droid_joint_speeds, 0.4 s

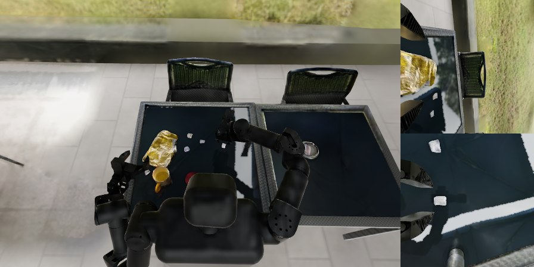R joints -91 -31 102 -85 -163 15 -70, 525 -104 75, 18 -5 -98, -28 -96 0, 43. L joints 25 11 48 -159 29 62 -34, 370 333 229, 92 -26 -30, -27 -96 2, 94. Camera -115 26 1223, 52 1 -86, 1 -100 0

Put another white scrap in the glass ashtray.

[0.16, 0.14, 0.09, 0.30, 0.14, 0.07, 0.22, 0.52, 0.00, 0.00, 0.00, 0.00, 0.00, 0.00, 0.00, 0.00]
